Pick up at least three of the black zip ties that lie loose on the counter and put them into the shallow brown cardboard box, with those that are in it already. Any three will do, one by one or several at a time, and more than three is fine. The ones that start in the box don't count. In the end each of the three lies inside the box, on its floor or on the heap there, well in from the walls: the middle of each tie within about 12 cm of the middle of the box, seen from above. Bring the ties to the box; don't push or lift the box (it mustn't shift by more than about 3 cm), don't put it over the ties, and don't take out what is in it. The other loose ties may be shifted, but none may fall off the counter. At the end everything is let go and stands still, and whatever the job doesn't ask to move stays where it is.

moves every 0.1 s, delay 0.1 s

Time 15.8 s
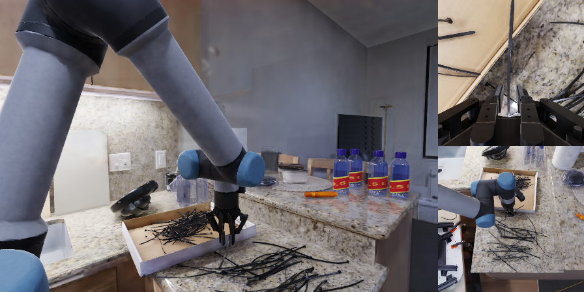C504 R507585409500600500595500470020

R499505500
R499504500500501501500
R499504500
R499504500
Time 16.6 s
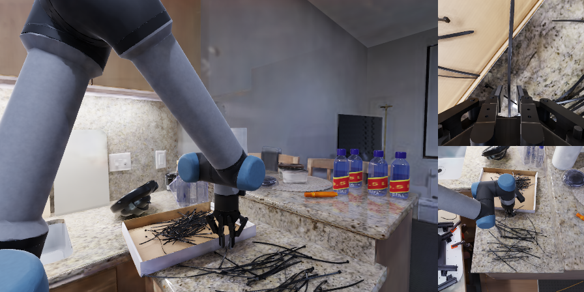C504 R507587409500600500595500470020

R500504500
R499504500
R499503500
R499503500
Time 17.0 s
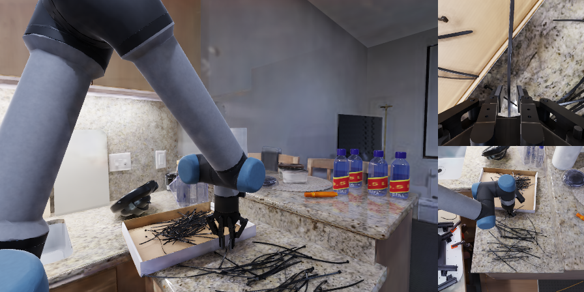C504 R507588409500600500595500470020

R500502500
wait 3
R500501500500500500481
R500500500500500500481
R500500500500500500483
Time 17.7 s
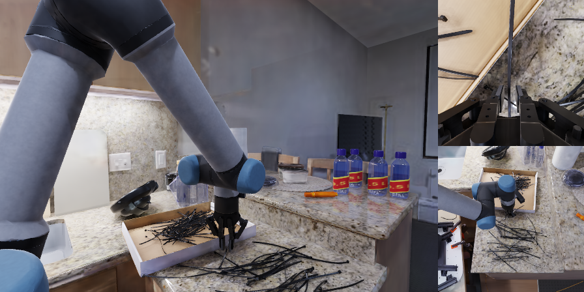C504 R507589409499600500595500469011

hold
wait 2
R500493500
R500487500
R500482500
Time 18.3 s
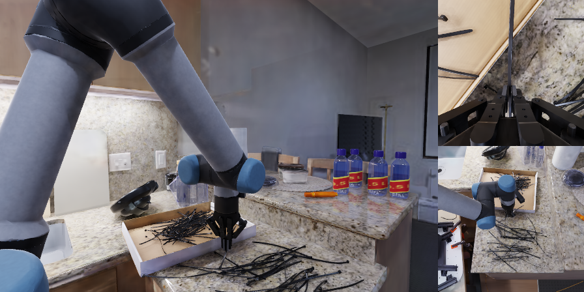C504 R507588409499600500595501469005

R501482501
R501485501
R501484502
R501482501
